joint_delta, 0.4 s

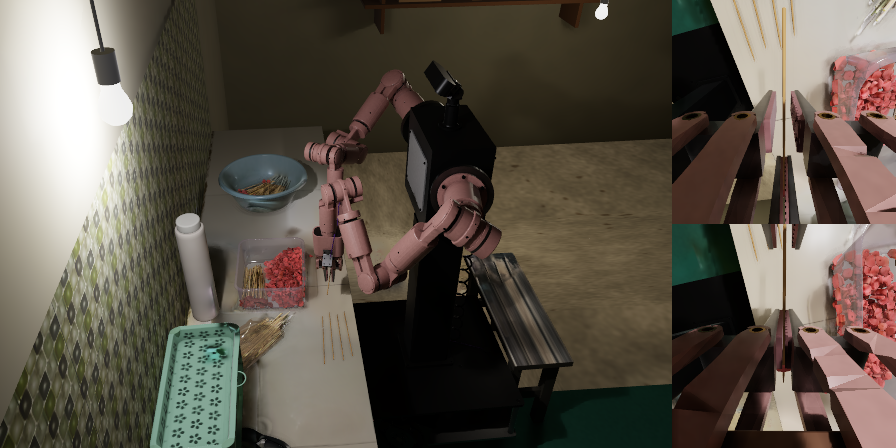R joints -29 121 72 -56 12 105 -23, 301 73 135, 5 17 -98, 98 -21 1, 1. L joints -123 -111 127 -113 -23 134 -152, 317 147 122, -3 -17 -98, 98 -21 1, 13. Camera 444 1559 1282, -8 -82 -56, -99 10 0

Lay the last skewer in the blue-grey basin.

R441398453294594609521499 L469504444452460577498526
